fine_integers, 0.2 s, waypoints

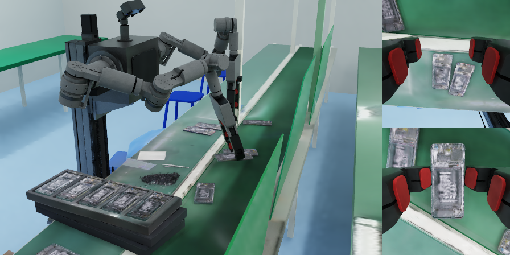R 512 46 46, 27 18 -95, 52 -85 -2, 51. L 387 442 120, 2 1 -100, 3 -100 -1, 106. Camera 943 -1739 836, -32 88 -34, 94 34 0
51245,4575,4570,-28876,-8105,-4743,5057,38738,44181,12021,-31290,-468,-251,10600

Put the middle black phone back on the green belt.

52918,4002,645,-29052,-7607,-4748,4042,38742,44167,12018,-31300,-479,-252,10600
